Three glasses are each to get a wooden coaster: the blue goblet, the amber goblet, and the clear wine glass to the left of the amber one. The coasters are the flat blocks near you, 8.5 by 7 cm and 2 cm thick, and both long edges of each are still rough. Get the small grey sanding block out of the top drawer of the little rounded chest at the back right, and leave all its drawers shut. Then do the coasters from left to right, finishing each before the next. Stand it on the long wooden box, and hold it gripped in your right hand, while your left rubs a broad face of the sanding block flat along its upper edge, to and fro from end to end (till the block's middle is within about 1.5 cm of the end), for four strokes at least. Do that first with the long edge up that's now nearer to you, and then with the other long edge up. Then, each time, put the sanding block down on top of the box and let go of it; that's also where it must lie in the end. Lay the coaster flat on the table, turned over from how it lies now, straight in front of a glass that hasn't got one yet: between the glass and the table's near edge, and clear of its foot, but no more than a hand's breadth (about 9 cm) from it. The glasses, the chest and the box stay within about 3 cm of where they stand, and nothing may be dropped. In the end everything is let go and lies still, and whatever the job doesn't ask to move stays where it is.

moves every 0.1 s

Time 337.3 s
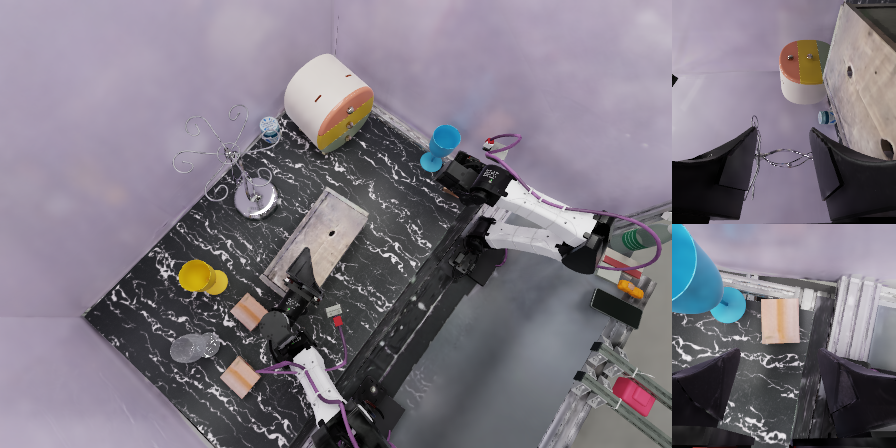C574 R599728351538563568588499453088 L483702290554500584500600500059

hold
hold
hold
hold
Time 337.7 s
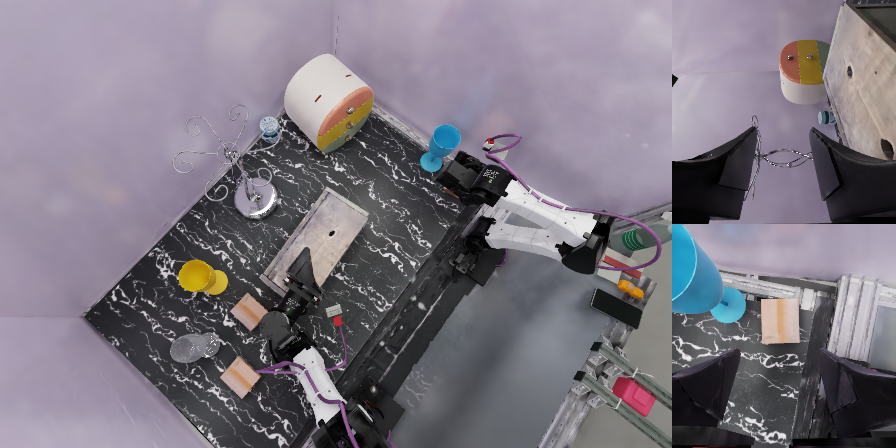C574 R599728351538563568588499453088 L483702290554500584500600500059

done
